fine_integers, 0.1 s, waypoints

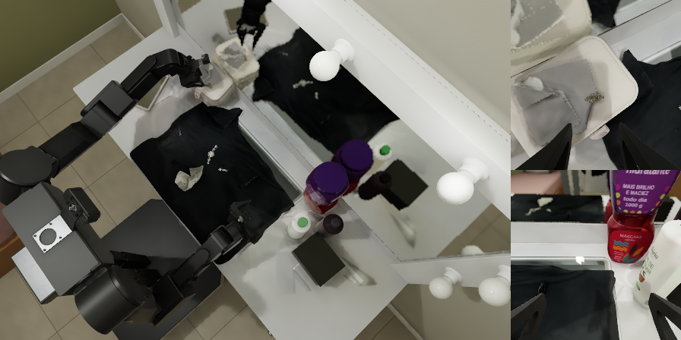R 440 -236 169, 93 -2 -36, -1 -100 2, 99. L 616 299 176, 42 -22 -88, -46 -89 1, 44. Camera 301 -384 1367, 19 22 -96, 75 -66 0
44023,-23637,16876,25774,24,17593,9894,61601,29880,17570,28536,-6947,7111,4444

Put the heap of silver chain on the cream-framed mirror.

44023,-23636,16877,25774,24,17593,9894,62236,29631,16898,28536,-6962,7202,4450
